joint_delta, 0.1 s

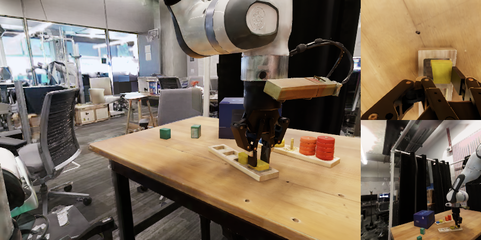R joints -8 3 0 -140 1 143 -81, 480 -64 36, 0 0 -100, -95 31 -1, 27. Camera 59 -307 224, 63 75 -21, 76 -65 -3

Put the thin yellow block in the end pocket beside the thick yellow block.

R501507499507503499498473
